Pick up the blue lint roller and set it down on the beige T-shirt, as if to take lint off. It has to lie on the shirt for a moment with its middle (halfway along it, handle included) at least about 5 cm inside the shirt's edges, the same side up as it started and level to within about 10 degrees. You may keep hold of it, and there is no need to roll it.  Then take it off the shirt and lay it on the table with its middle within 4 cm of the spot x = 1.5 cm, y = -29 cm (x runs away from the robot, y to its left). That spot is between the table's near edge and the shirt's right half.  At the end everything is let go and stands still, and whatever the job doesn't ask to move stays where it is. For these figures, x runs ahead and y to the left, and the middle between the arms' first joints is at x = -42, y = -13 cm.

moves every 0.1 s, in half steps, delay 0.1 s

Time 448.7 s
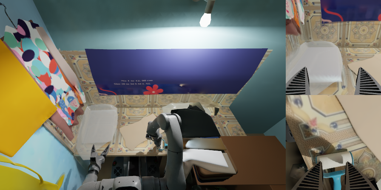C546 R536814393527595512521482596055e542658356 L408774374495534594600502505119e392731211

hold
hold
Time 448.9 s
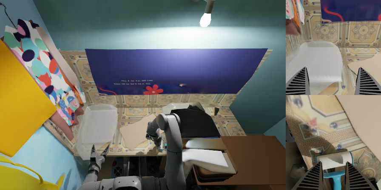C546 R536814393527595512521482596055e541658355 L408774374495534594600502505119e392731211

hold
hold
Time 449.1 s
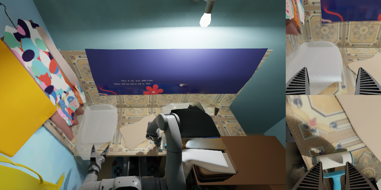C546 R536814393527595512521481596055e540658355 L408774374495534594600502505119e392731211

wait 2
R514488499499498490500
R528478498499498480500
